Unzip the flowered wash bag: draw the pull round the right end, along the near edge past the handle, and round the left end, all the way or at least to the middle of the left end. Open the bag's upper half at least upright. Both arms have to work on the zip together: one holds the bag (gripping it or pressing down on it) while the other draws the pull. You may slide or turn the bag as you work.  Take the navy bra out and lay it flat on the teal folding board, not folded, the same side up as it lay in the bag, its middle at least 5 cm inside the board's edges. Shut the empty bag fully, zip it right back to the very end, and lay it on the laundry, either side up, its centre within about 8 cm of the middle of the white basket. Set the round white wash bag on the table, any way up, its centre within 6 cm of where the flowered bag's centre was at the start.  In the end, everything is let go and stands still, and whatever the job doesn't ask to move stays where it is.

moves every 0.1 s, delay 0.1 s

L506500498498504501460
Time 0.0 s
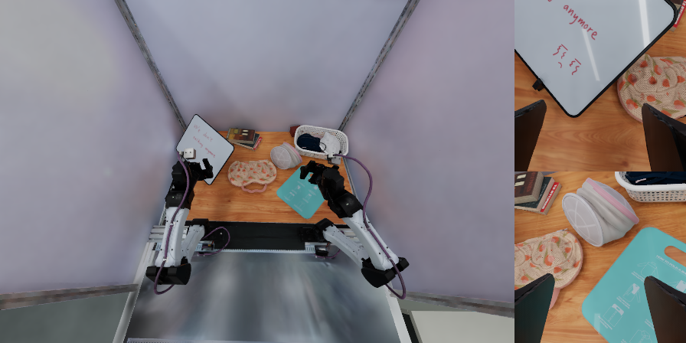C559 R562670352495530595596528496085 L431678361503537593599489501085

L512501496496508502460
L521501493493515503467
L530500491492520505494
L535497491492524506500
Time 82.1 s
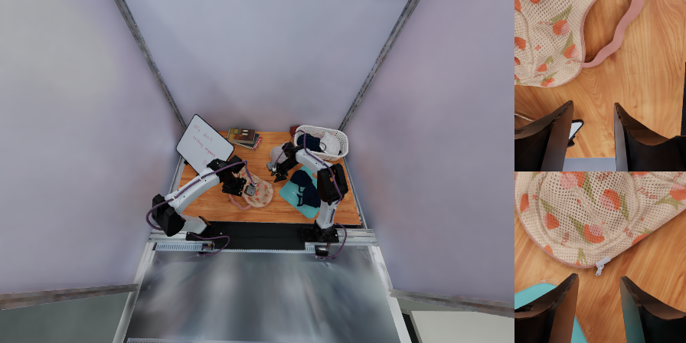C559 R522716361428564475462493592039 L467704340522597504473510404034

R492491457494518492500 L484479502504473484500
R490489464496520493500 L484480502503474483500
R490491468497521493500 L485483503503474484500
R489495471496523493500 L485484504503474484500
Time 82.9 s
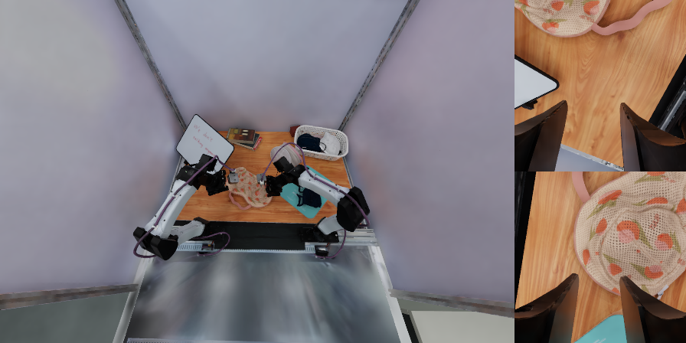C559 R511709337429570491486499599039 L450694340535589528525520405059

R477507496499531491500 L483480505505476483512
R473509501500532490500 L483480505505477483508
R469509505501532490500 L482479506506477482500
R462509510502532490500 L482479507506478482500
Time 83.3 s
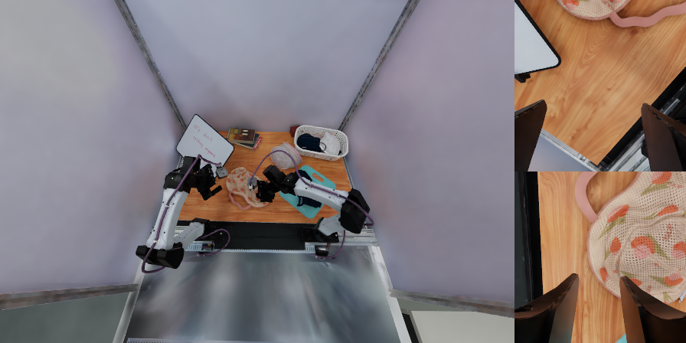C559 R502710331434575503504500600039 L441689339535584541550521416084

R458507512504532491500 L482478508507478483500
R472504513504526494500 L491481508506486486500
R473505513504525494500 L492480509507487487500
R473507512504525494500 L489477510509487487500
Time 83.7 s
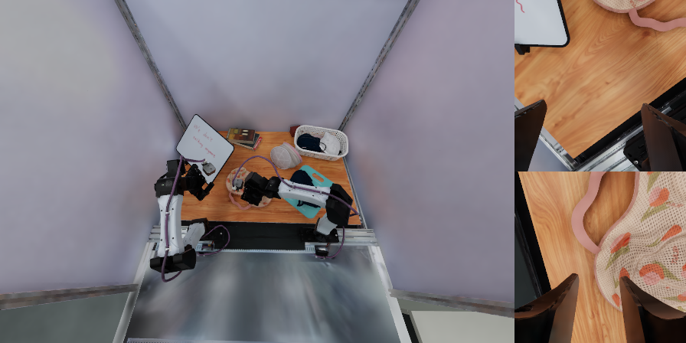C559 R489712330443581516523497597039 L433687338533579551569516430084

R474506511504522494500 L489476511510488489500
R472512506504521492500 L485474512511487489500
R476516506503521491500 L486473512512488490500
R480512509503520492500 L487474512512489491500
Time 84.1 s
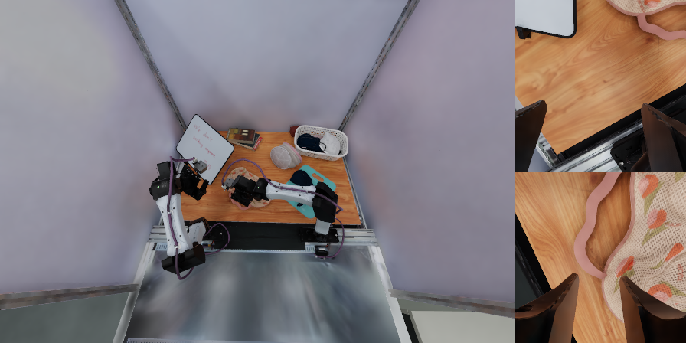C559 R477714331449582525536494593039 L428685338530576558582510443084

R483514508503519492500 L485475513512489492500
R489514507503517492500 L487476513512492492500
R489511507504516492500 L485476513511491493500
R492511506504514493500 L487478513511493494500
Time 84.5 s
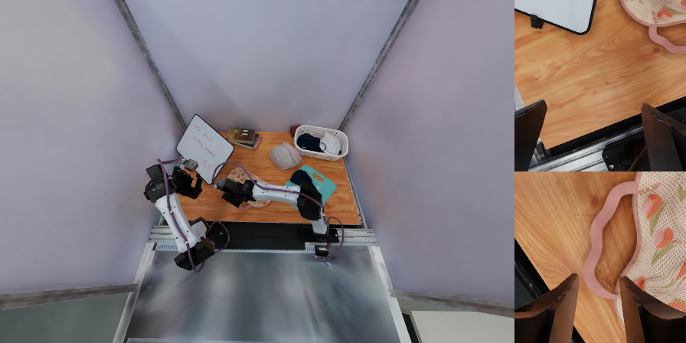C559 R468717331456584531546491588039 L422683337526572565590506457084

R501509506503511494500 L489479513510495495500
R507506506503509495500 L490480513510495496500
R510503507503508496500 L489480513510496496500
R508502507503507497500 L489481513510496497500
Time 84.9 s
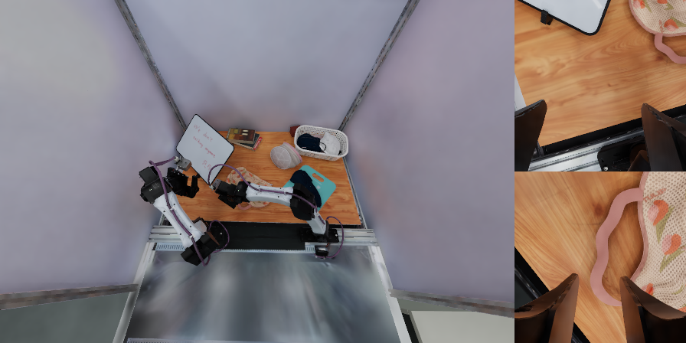C559 R465719331460585533550490586039 L419682337523569568594503465084

R507502507503507497500 L489480513510496497500
R506502507504506497500 L489481513510496497500
R505501507503505497500 L490480512509496498500
R504502505502504498500 L492481512509498499500
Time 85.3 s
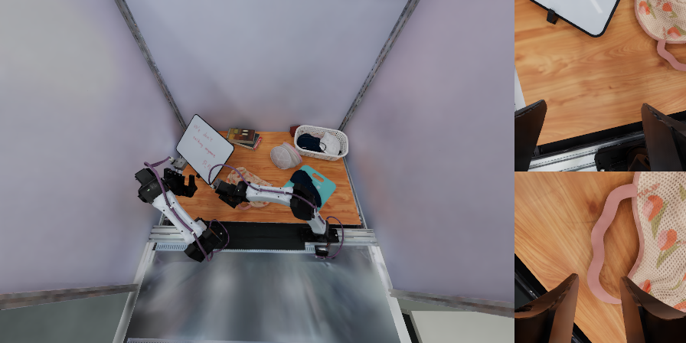C559 R466719332463585536553488584039 L416681338521567571596500471084

R502502502 L494482512508499500500
R502502501 L496482512508500500500
L496483512508500500500
L496483512508500500500
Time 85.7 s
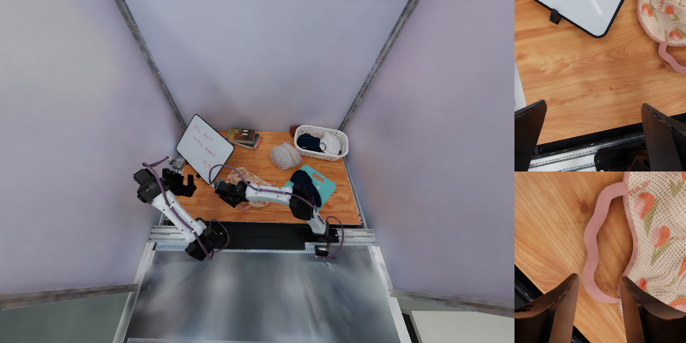C559 R467719333465585539555485582039 L416681338521567571596500472084

L496483512508500500500
L496485511507500500500
L496489508506500500500
L497494505504500500500
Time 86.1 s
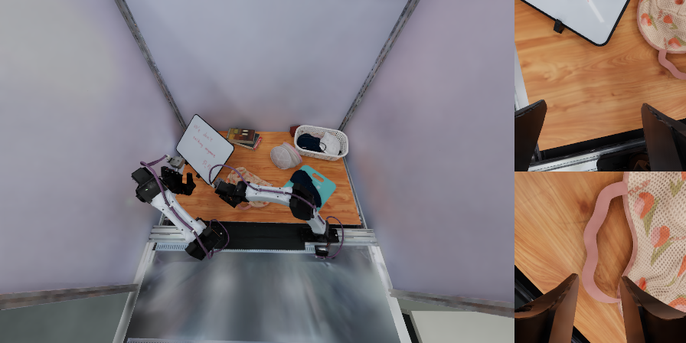C559 R467719333465585539555485582039 L415678340521563574596501472084

L498497503
hold
hold
hold
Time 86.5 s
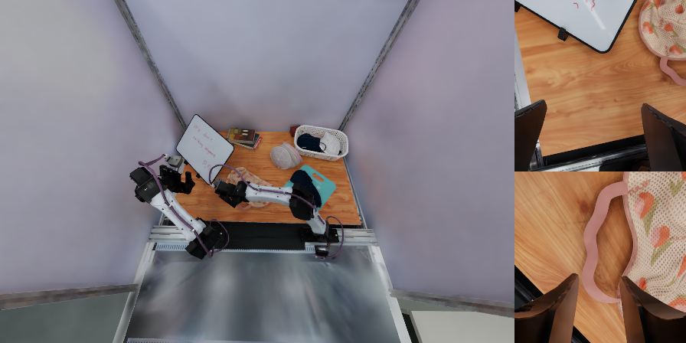C559 R467719333465585539555485582039 L414677341521561576596502472084

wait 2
R499511498500498497500
R500522498500498494500
R499533497500498491500
R498535498501497491500
R497529498502497492500
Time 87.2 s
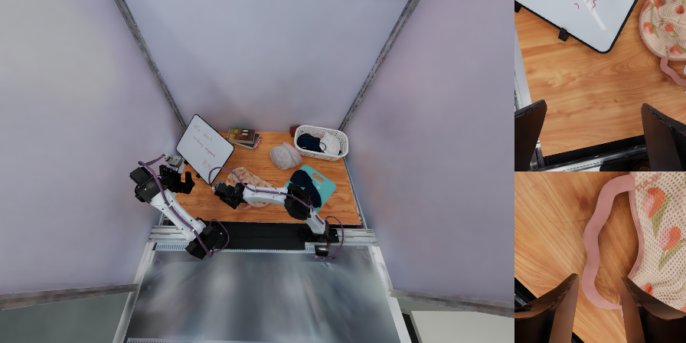C559 R467727333471588537554483583039 L414676341521561576596502472084

R497517499503498495500
R495509502503498498500
R494506504503499500500
R494506505503499501500
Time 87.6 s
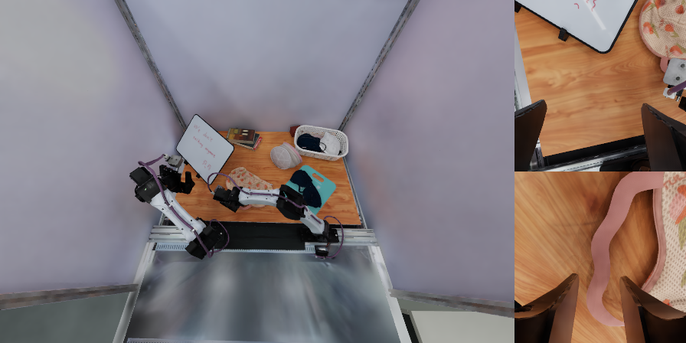C559 R467735331476590536551481584039 L414676341521561576596502472084

R494504505503499501500
R494503507503499502500
R494503508503500501500
R494503509503500501500
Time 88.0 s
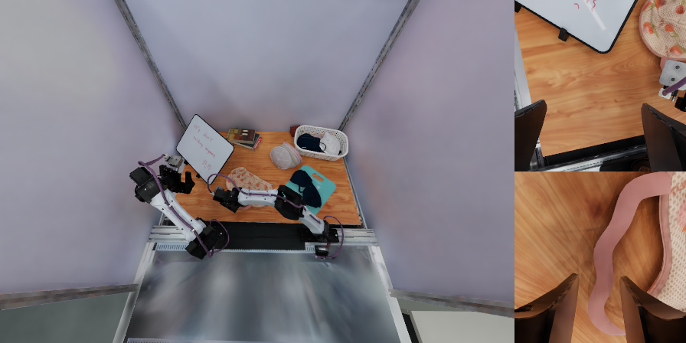C559 R466737332476590536551480584039 L414676341521561576596502472084

R494505510
R494504510503500501500
R494499509503500502460
R496498508503500502460
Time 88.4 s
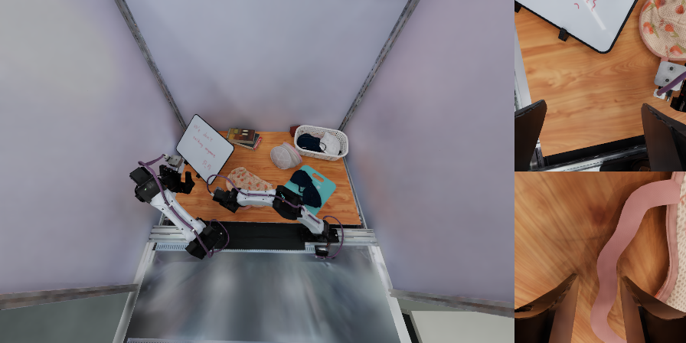C559 R465740332476590536550480584033 L414676341521561576596502472084

R497497508503500501474
R497497507502500502490
R497497507502500502490
R497497507502500502490
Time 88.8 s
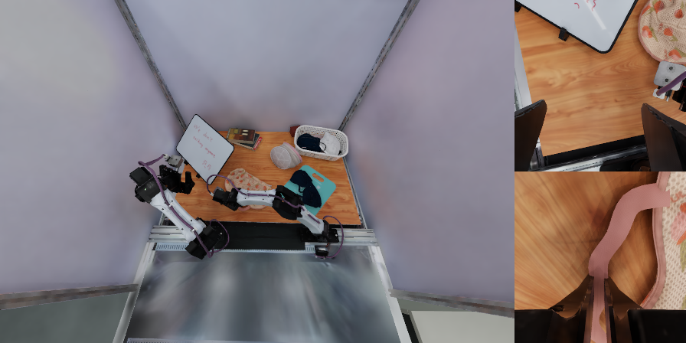C559 R465740332476590536550480584010 L414677341521561576596502472084

R497497507
R497497506
R498497504
R498498502
R499498501
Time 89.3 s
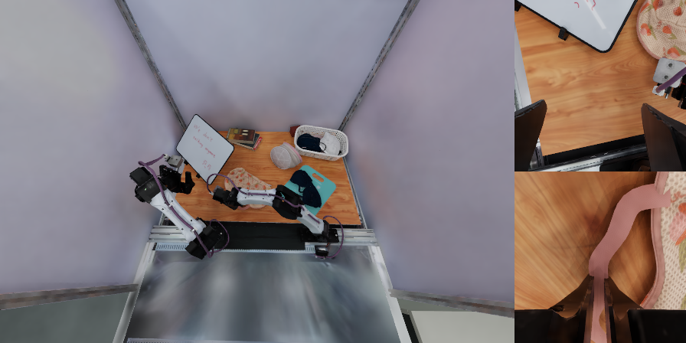C559 R464740334475589537550480584010 L414677341521561576596502472084

hold
hold
hold
hold
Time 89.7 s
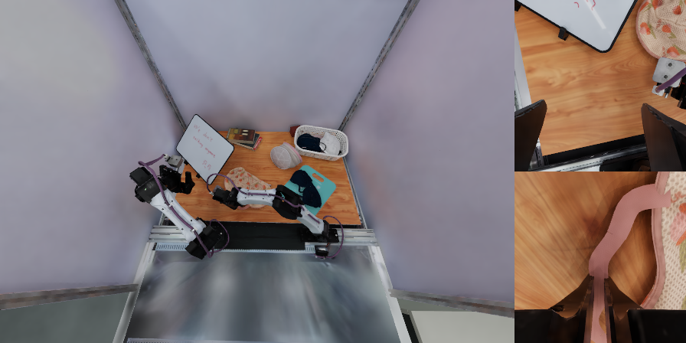C559 R464740334474589537550479584010 L414677341521561576596502472084

R502491502501499498490
R502483505502498496490
R505469509503496493490
R508459512505495491490
R517451514507493487490
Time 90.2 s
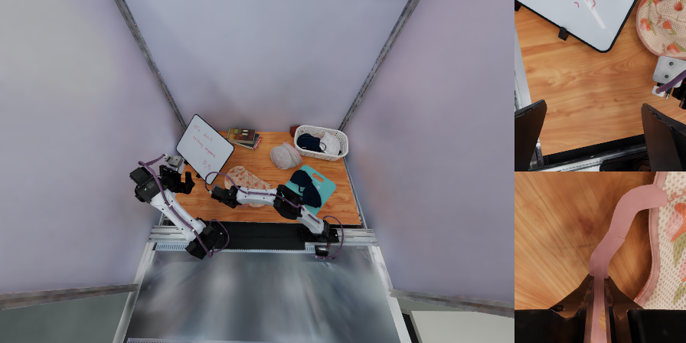C559 R463734336474588539548477585010 L414677341521561576596502472084

R528448514509491482490
R537443513511490479490
R544438512513489477490
R548437511515488477490
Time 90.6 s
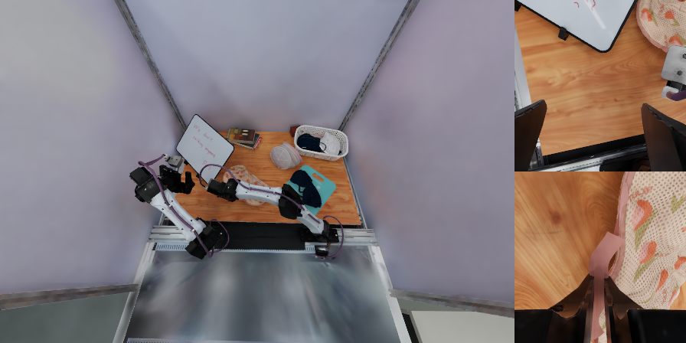C559 R465719341479586547538463585010 L414677341521561576596502472084

R550433510517487477490
R550427509519486479490
R539441505514489485490
R539444504514489485490
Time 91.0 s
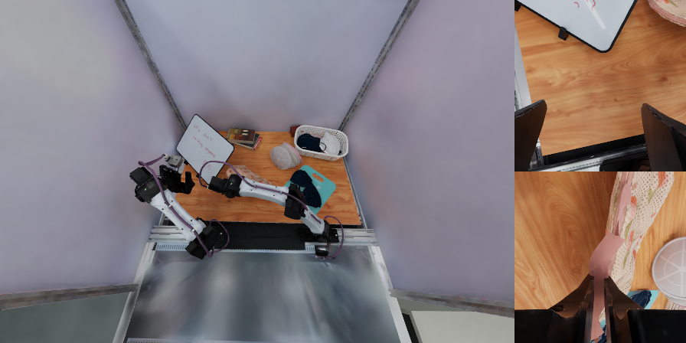C559 R475704346488580558521445581010 L414677341521561576596502472084

R541445503515488485490
R546440503518487483490
R549430503520486484490
R548421504522486487490
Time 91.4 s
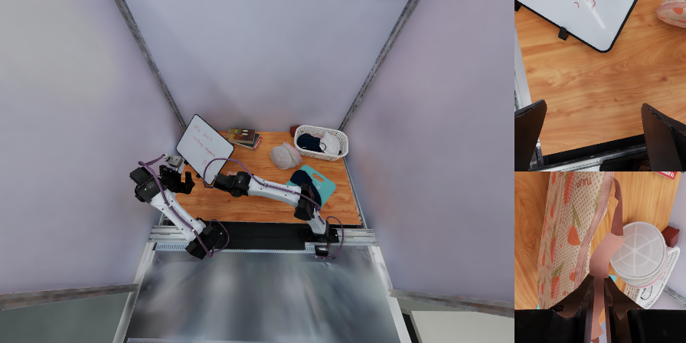C559 R485690348490573568505433574010 L414677341521561576596502472084

R551423507522487489490
R554428511522489490490
R557439519520492491491
R558446526517494492491
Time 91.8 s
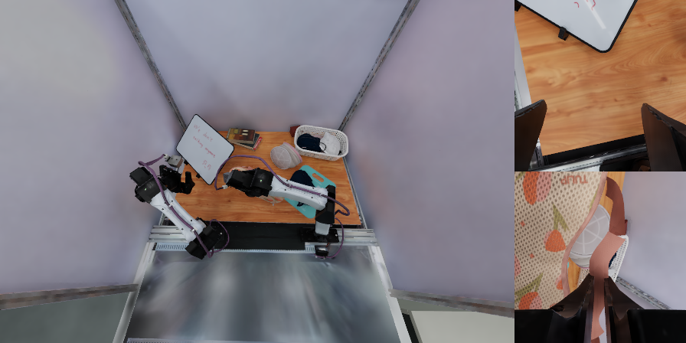C559 R499670349484560578491420560010 L414677341521561576596502472084

R554457532514496493491
R546465531511497494490
R537472527509496495491
R521482518506495497490
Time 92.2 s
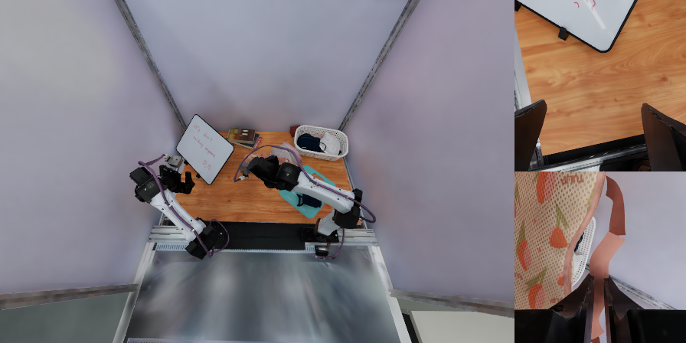C559 R517657358486550585486414549010 L414677341521561576596502472084

R519486518504495498491
R521486520503494499491
R527485525503495499490
R522487519503495500491
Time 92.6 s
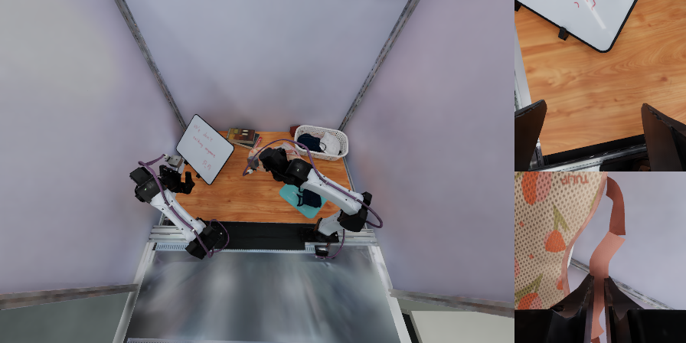C559 R525653366487547587482412545010 L414677341521561576596502472084

R519487518504494501490
R517489520503492501491
R521489526503492501491
R517490521503494501491
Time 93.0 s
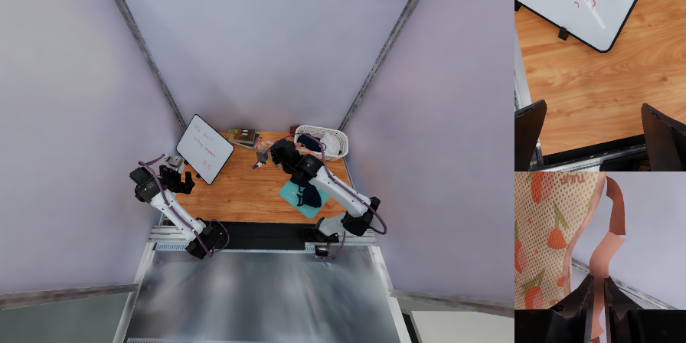C559 R534650373487545588480412542010 L414677341521561576596502472084

R514490520504492502490
R513491522505491502490
R519491528505491502491
R516490523505493502490
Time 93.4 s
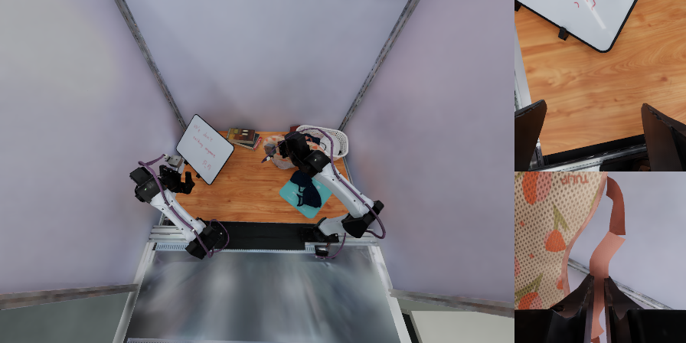C559 R543649381487544589479411541010 L414677341521561576596502472084

R511488522506491502491
R508488524507490503491
R513489531507490503491
R512491525506492502491
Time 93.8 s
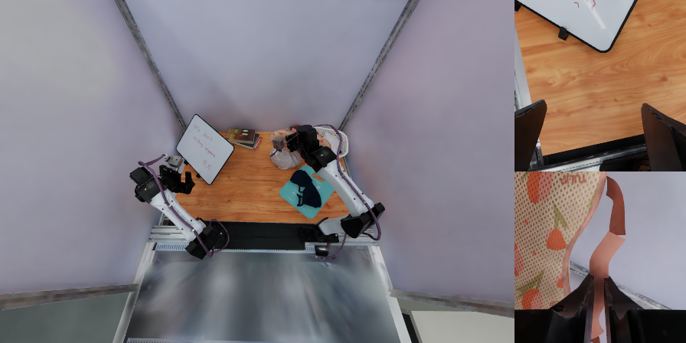C559 R552648389486541590478410538010 L414677341521561576596502472084

R508493528506491502490
R504495532505490502491
R508496539506490502491
R507494533505492501491
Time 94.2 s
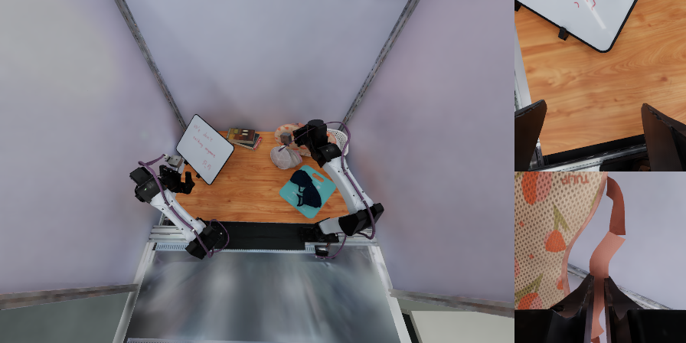C559 R560647397485539591477409535010 L414677341521561576596502472084

R505487532507491502491
R503479533509490503491
R506473537511490503491
R506475532511492503491
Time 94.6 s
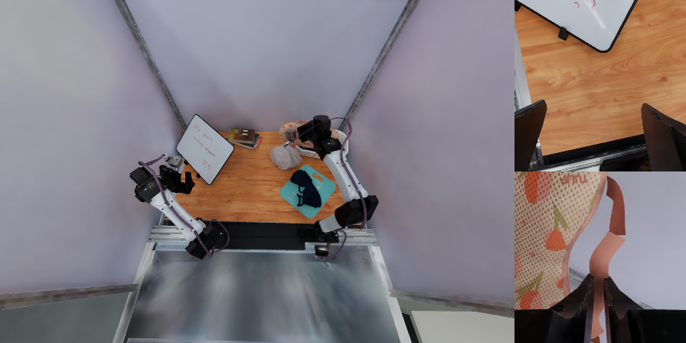C559 R566651406484540590476410536010 L414677341521561576596502472084

R503478528510492502491
R498479523509491502491
R498476523509491502491
R499476521509492503491
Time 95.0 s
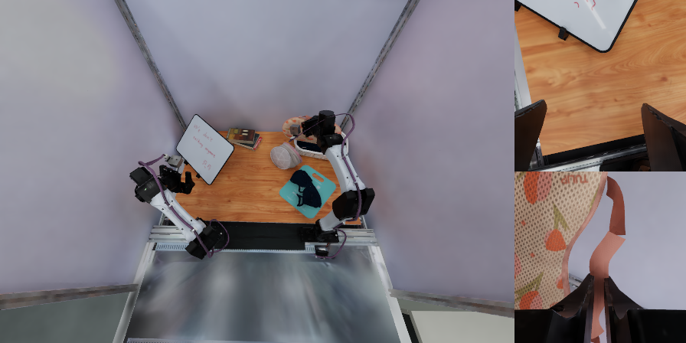C559 R571651414483538591475409533010 L414677341521561576596502472084

R498478517508493502491
R496479514508493502491
R494480512508494502491
R495479512508494502491
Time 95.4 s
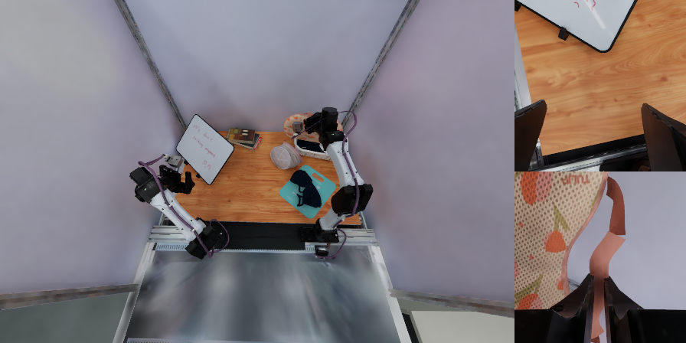C559 R574650419481537591474409531010 L414677341521561576596502472084

R496479512508494502491
R497479513508494502491
R496479510508495502491
R493479507507495502491
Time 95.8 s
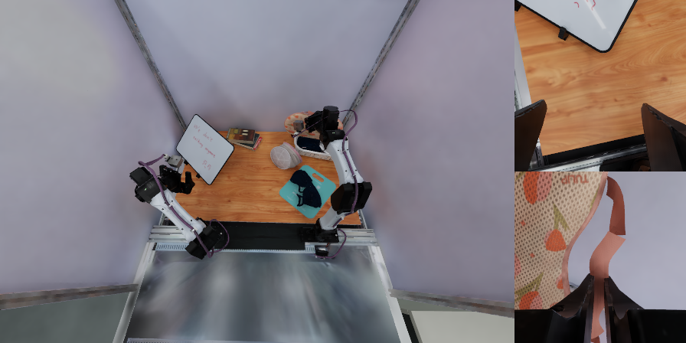C559 R575650421481536591474408530010 L414677341521561576596502472084

R491479505507495502491
R491479504507495502491
R491481504506495502491
R491482504506495502491
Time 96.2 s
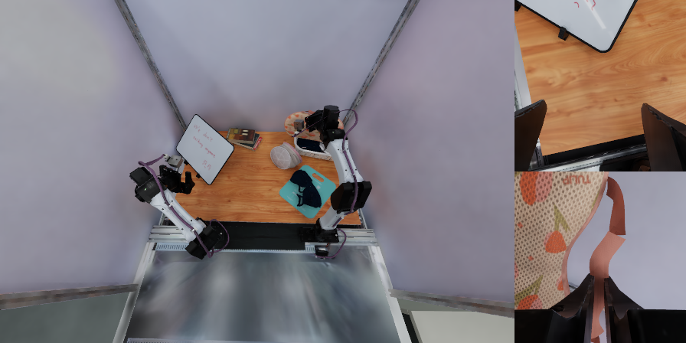C559 R576649422480535592474408530010 L414677341521561576596502472084

R492483503506495502491
R494487502505496502491
R497493501502498501491
R499497500
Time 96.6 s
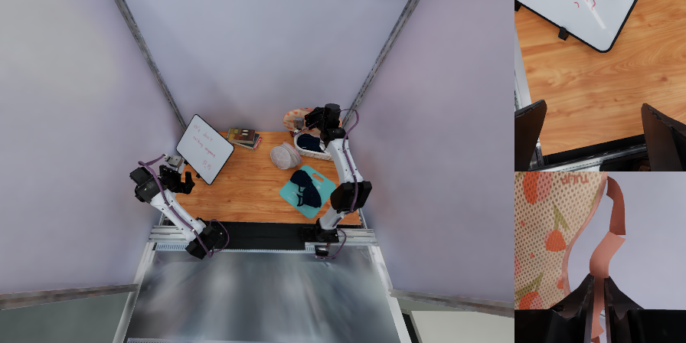C559 R573646423476530592475406524010 L414677341521561576596502472084

hold
R502503500
R502504500
R502504500
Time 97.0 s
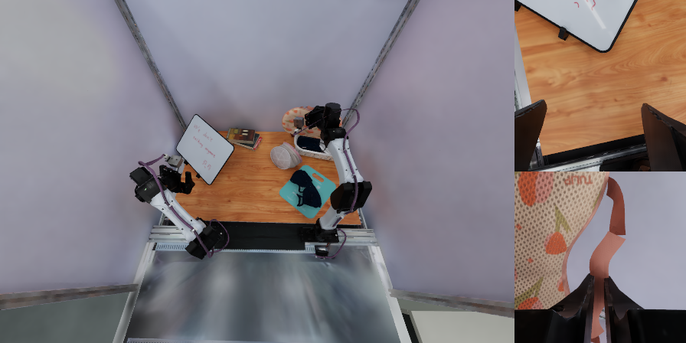C559 R573644423475529592475406523010 L414677341521561576596502472084

R502504500
R501504500
R502503499
R502503499
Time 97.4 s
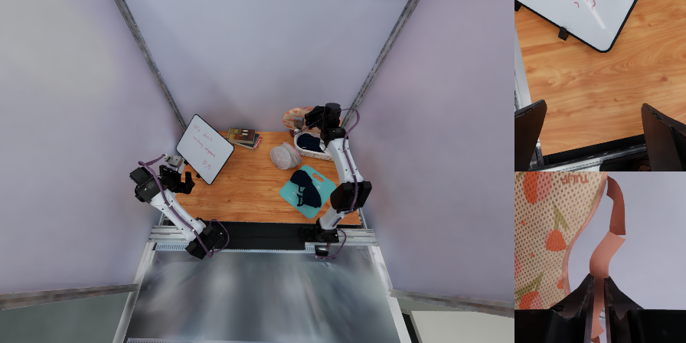C559 R573644423475529592475406523010 L414677341521561576596502472084

R501502499
R501502499
hold
hold
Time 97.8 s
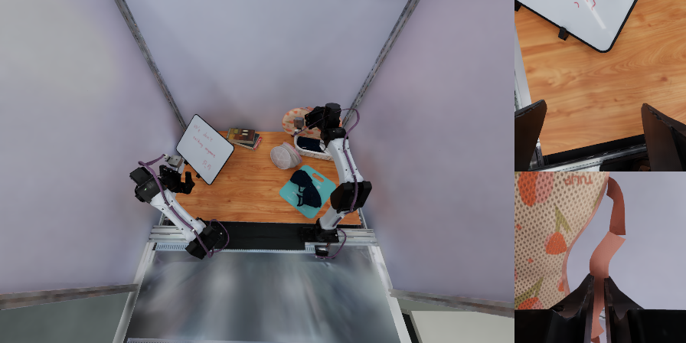C559 R573645423475530592475406524010 L414677341521561576596502472084

hold
hold
hold
hold
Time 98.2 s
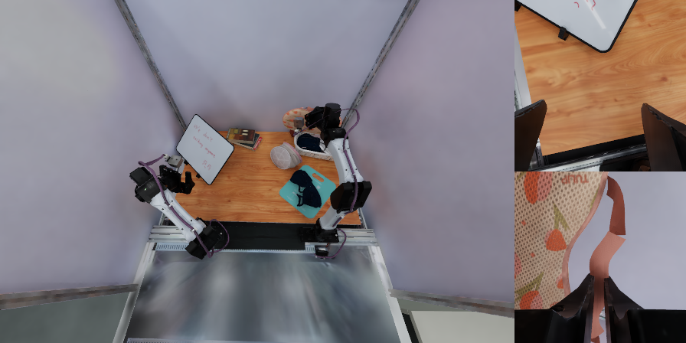C559 R573645423475530592475406524010 L414677341521561576596502472084

hold
hold
hold
hold
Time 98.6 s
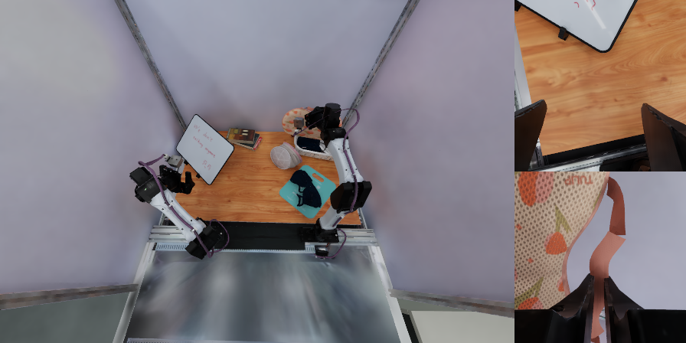C559 R573645423475530592475406524010 L414677341521561576596502472084

hold
hold
hold
hold
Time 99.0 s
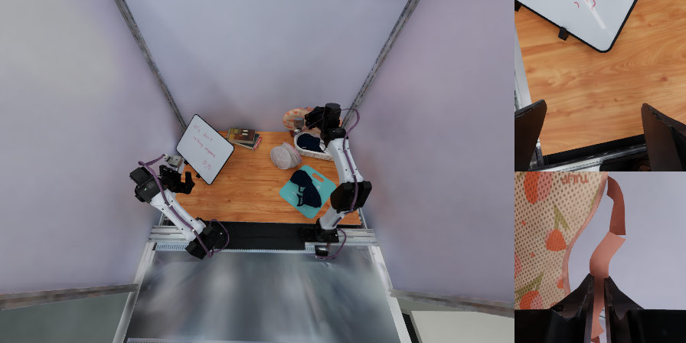C559 R573645423475530592475406524010 L414677341521561576596502472084

hold
hold
hold
hold
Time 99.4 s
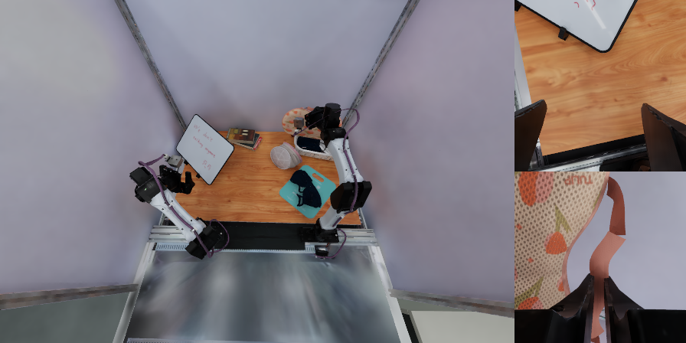C559 R573645423475530592475406524010 L414677341521561576596502472084

hold
hold
hold
hold
